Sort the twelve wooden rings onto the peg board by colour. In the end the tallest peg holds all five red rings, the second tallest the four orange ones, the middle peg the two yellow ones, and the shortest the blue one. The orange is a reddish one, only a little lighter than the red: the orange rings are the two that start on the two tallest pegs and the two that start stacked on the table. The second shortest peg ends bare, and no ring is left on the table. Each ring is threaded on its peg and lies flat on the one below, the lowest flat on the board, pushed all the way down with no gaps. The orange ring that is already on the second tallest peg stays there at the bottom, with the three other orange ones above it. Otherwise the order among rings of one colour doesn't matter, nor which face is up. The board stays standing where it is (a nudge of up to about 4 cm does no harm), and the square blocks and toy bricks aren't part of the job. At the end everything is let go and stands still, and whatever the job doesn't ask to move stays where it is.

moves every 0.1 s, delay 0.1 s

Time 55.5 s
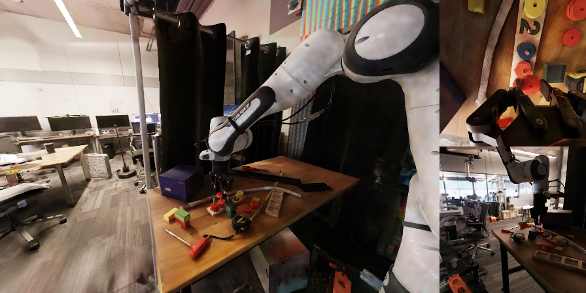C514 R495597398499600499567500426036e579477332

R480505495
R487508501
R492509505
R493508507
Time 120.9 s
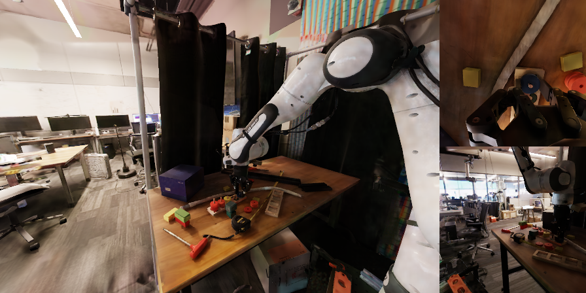C514 R523612422500600500566500425036e583481343

R500500499500500500514
R500499499500500500514
R500499499500500500508
R501491498500502500500
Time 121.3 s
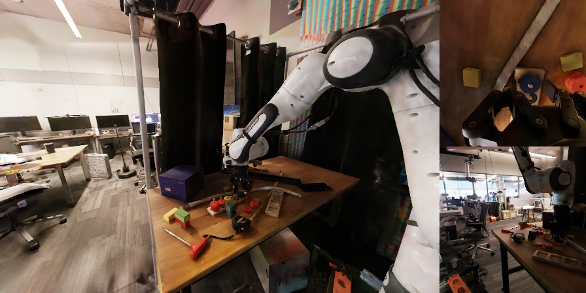C514 R523612422500600500566500425050e583480343

R501482498500503500500
R503473496500511500500
R505464492499519500500
R513466482499525499500
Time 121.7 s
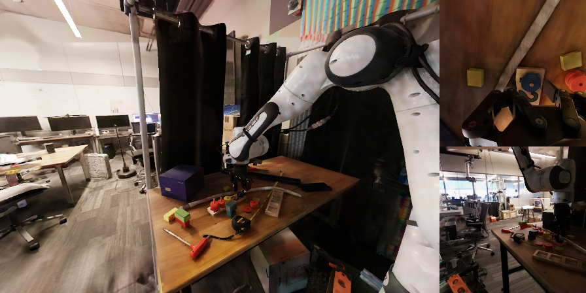C514 R523609423499600501561502420050e584479341

R520470474498528499500
R526480466498529499500
R530487462497530499500
R530491460498530499500
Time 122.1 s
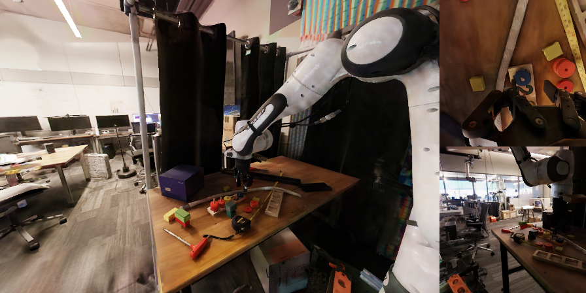C514 R527603418499600501537501407050e588475335

R529492461498530499500
R526497463499530500500
R524502466500530500500
R518507474501526500500
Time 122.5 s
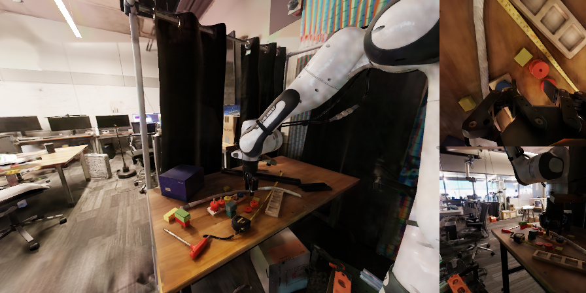C514 R535604409501600499510499400050e592472329

R512510481501521500500
R507506488501514500500
R504502493501509500500
R502497496501505500500
